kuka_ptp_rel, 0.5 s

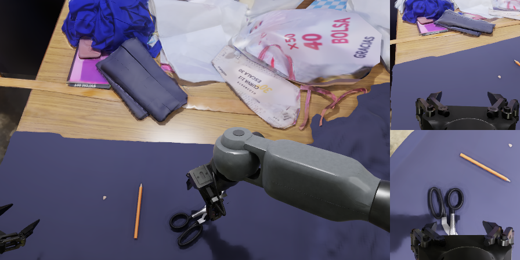R joints 66 64 -95 106 57 -21 -57, 363 21 81, -11 24 -96, 82 57 4, 89. L joints 135 -50 -112 -122 -51 35 50, 286 458 109, 74 -30 -60, -36 -93 2, 89. Camera 127 2 1003, 44 4 -90, 10 -99 0

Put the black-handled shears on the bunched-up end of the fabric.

R: PTP_REL {A1 3.39, A2 6.26, A3 -4.48, A4 1.30, A5 0.92, A6 1.06, A7 2.28}
